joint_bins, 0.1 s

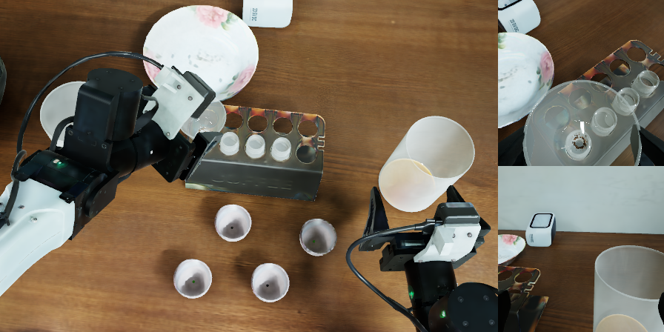R joints 1 1 1 -5 -2 3, 245 -238 183, 99 7 -9, 6 -100 -4, 99. L joints -23 80 47 -5 18 13, 349 48 171, 57 -58 -58, -71 -70 1, 65. Camera 4 3 856, 38 -4 -92, 1 -100 4

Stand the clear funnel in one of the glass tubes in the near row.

128 128 128 128 128 128 255 128 130 128 128 128 129 157
